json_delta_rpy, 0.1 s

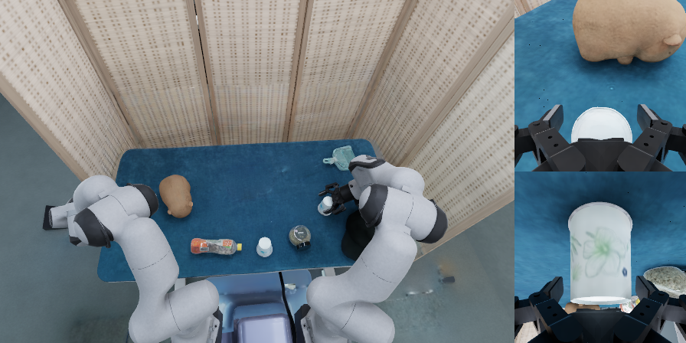R 496 -299 62, -7 76 -65, -100 -10 0, 85. L 471 580 63, 45 -62 -64, -81 -59 0, 85. Camera -111 25 1256, 55 -1 -84, 0 -100 1

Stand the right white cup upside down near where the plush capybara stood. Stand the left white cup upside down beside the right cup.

{}
